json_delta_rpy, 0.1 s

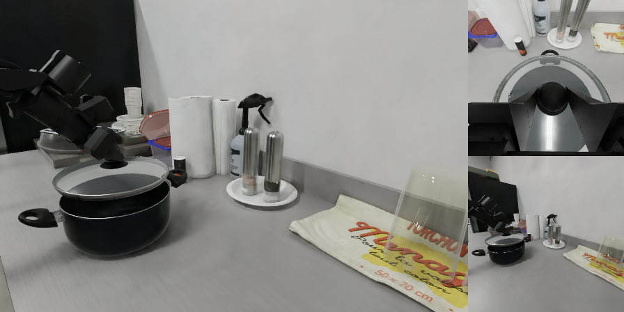R 505 23 201, 71 4 -71, 5 -100 0, 41. Camera 281 -610 404, 66 69 -31, 73 -68 3

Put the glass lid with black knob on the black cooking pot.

{"arm": {"position": {"x": 1.2, "y": 0.0, "z": -2.4}, "rotation": {"roll": -0.2, "pitch": 0.1, "yaw": 0.1}, "grip": 0.00}}
